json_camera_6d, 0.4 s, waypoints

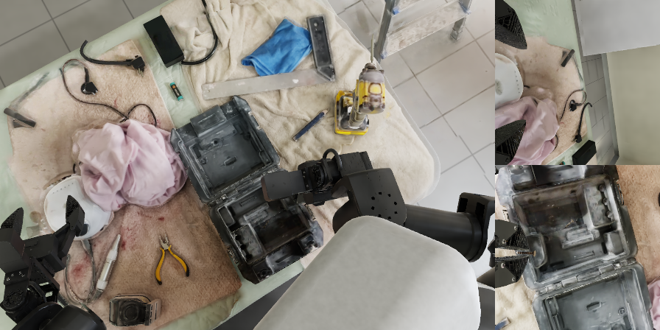R 102 58 1008, -24 19 95, -20 -97 14, 5. L -402 69 910, -21 -69 70, 97 -25 4, 92. Camera 1076, 0 -19 -98
{"right": {"position": [0.102, 0.058, 1.008], "rotation": [-0.950, 0.152, -0.274, -0.196, -0.970, 0.141], "gripper": 0.005}, "left": {"position": [-0.402, 0.069, 0.910], "rotation": [-0.144, -0.682, -0.717, 0.968, -0.249, 0.043], "gripper": 0.092}}

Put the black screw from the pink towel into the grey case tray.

{"right": {"position": [0.080, 0.104, 1.009], "rotation": [-0.933, 0.135, -0.333, -0.188, -0.973, 0.134], "gripper": 0.000}, "left": {"position": [-0.402, 0.069, 0.910], "rotation": [-0.144, -0.682, -0.717, 0.968, -0.249, 0.043], "gripper": 0.092}}
